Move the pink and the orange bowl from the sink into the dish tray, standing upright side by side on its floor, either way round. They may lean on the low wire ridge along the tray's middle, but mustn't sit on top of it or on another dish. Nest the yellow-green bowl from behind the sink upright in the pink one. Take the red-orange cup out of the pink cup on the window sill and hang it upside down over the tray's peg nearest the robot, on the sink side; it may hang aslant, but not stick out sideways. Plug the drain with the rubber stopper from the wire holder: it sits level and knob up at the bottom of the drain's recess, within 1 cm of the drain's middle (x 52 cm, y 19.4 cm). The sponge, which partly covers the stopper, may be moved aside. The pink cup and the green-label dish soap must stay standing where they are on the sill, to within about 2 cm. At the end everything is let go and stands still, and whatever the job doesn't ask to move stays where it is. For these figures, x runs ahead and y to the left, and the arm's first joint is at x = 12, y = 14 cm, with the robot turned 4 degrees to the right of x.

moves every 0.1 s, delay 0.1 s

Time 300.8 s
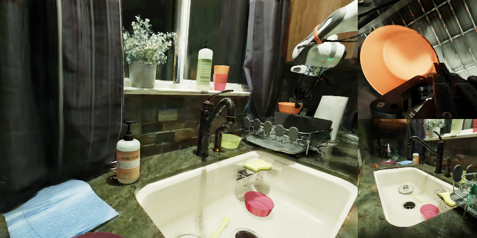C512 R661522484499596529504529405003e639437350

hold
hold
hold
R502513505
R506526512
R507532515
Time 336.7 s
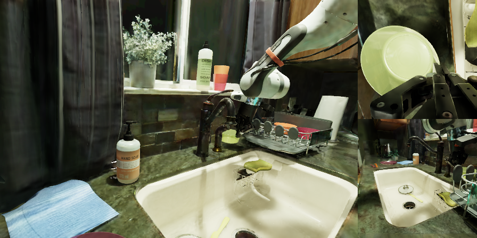C512 R576559454489597523542525413003e619438345

R512476487
R509489487
R509495487498501498497
R509495488498501498497
R507493489
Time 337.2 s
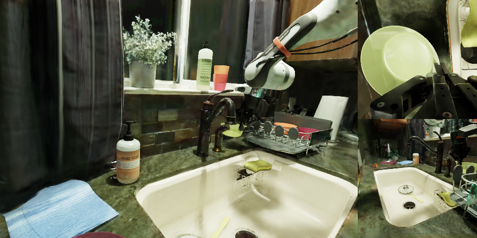C512 R579551454488597522543525413003e623435341

R505492492
R502493494
R500496496
hold
hold
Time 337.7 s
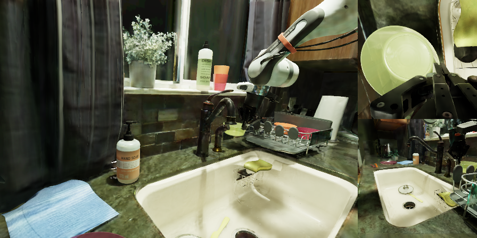C512 R581548451489597521542524412003e625433339

R499502502
R499502503
R499501504
R499501504
R499501504
R499501504
R499501504
R499501504
R499501504
R499500504
R499500503
R500500503
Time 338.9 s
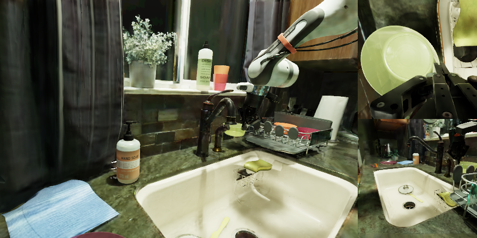C512 R581549451490597521542524412003e625433338

hold
hold
hold
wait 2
R507484493500505500497
R514468486500510500497
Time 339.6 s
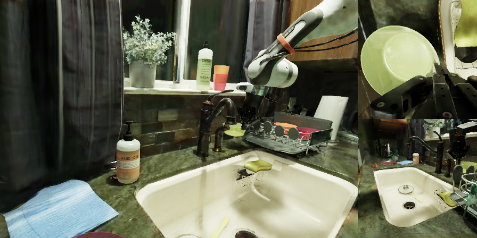C512 R581549452490597522541524412003e625433338

R526450479500517500497
R534437471499521501497
R544437468499524502497
R550442467499526502497
R551456472498525502497
